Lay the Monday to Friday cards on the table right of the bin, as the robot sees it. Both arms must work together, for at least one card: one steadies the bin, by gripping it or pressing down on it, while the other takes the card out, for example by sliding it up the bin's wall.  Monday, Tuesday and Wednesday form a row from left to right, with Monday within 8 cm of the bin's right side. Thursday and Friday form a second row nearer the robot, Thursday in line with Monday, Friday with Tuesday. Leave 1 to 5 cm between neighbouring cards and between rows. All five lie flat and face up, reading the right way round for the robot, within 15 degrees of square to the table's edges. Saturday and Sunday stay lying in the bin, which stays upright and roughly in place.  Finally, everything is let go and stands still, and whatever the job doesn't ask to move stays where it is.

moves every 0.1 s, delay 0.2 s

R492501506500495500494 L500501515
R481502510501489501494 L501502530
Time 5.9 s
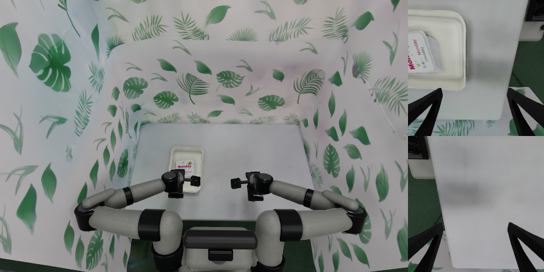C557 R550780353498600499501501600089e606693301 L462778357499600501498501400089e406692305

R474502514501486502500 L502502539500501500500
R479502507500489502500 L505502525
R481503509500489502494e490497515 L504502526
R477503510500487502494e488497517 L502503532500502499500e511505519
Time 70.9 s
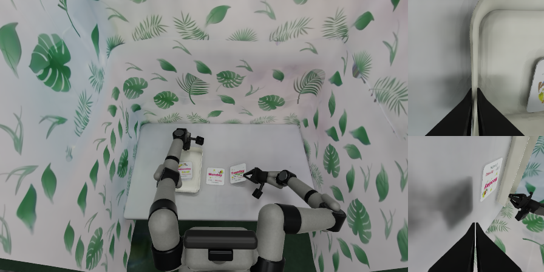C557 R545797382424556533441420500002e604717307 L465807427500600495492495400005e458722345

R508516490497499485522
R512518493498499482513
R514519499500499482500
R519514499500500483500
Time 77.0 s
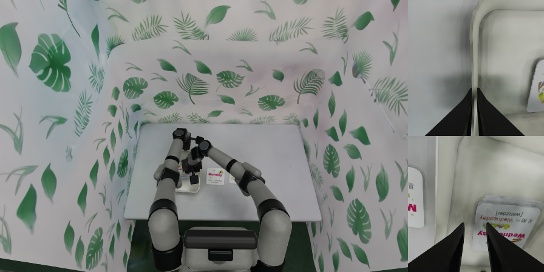C557 R476804390496600500401496484030e540723341 L465807427500600495492495400005e458722345

R497498500
R498499500
hold
hold
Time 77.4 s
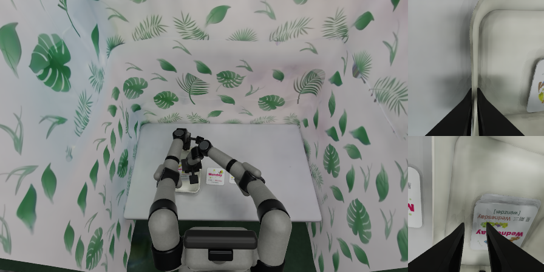C557 R475803390494600500401494484030e539723341 L465807427500600495492495400005e458722345

R497506501500499498500
R494513503501498496500
R493514500500498497500
R492510497
R497505499500500501494
R500504499499500502494
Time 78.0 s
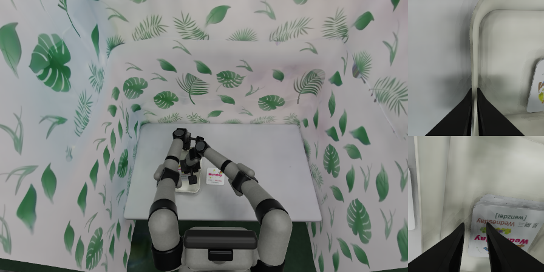C557 R473807391498600500402498483030e533723341 L465807427500600495492495400005e458722345

R495503499499500503492
R491503500499500503500
R490504499499500503500
R487505497498500504500
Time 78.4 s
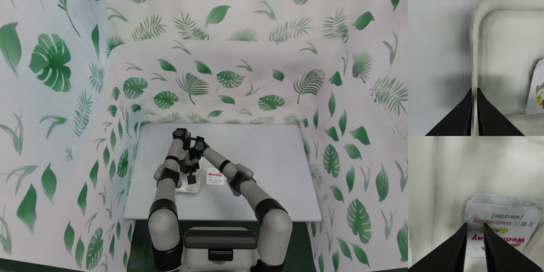C557 R471808392494600500402494483021e531723341 L465807427500600495492495400005e458722345

R488505494498503502500
R488505490499507501500
R487504490499509500500
R491504492499509500500 L505499501
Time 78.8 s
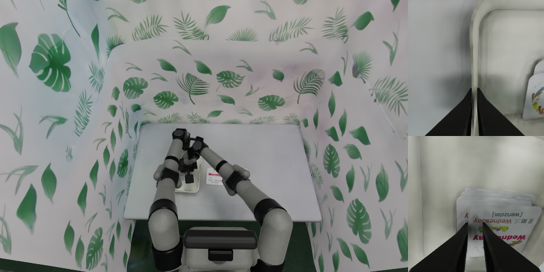C557 R467808392490600500402490485020e528722341 L464808427500600495493495400006e458722345

R491501494500505501500e506509498 L506499501
R493500494 L506499501
R494499495 L506499501
R495497496 L505499501
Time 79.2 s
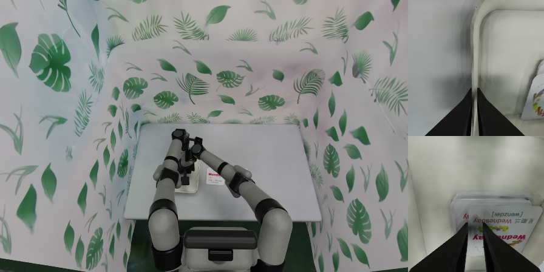C557 R465808390490600501401491494020e531725340 L463808427499600494493494400006e458722345

R496495497 L504499500
R495493498 L503499500
R494491499
R493489499 L498501500
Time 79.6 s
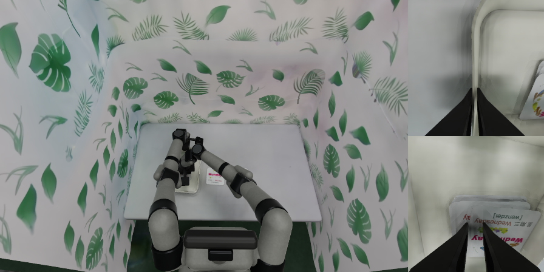C557 R465808389490600500401490495020e533725340 L464808427499600494492494401006e458722345

R494487499503501503500
R494486499506501506500
R494487497511502508500
R494489497515503508500
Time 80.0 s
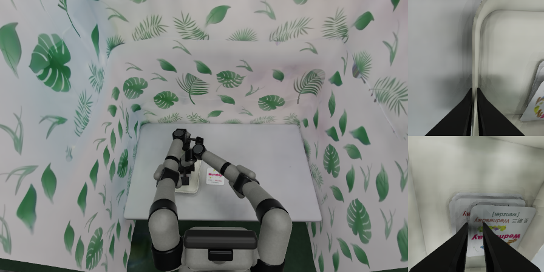C557 R465805389489599502401489495020e537726340 L464808427500600494492494400006e458722345

R494488497516505508500
R493490495516507508500
R492491496510510507500
R492493496504512506500
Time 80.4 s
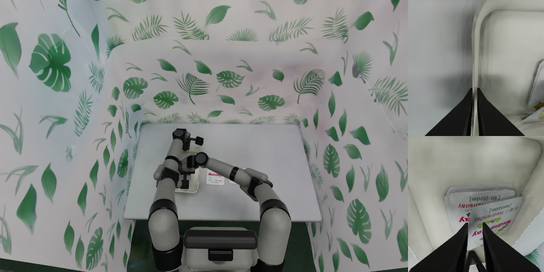C557 R464800390482595524402482497020e550730338 L464808427500600495492495400006e458722345

R492492497501511509500
R491492495501508512500
R493494496501501515500
R499495500501496516500 L497501500
